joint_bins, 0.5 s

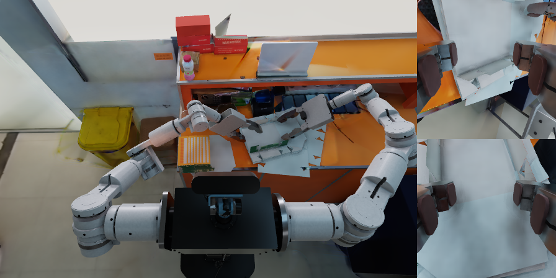R joints -13 47 146 34 -17 77 -126, 583 -379 59, -2 66 -75, 100 3 0, 101. L joints -136 -101 151 -83 -45 71 -81, 525 -190 98, 9 -66 -75, 11 -74 66, 102. Camera -125 28 1280, 47 2 -88, 0 -100 -2

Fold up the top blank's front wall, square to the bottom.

127 128 128 127 128 129 128 253 138 129 132 109 142 137 113 255
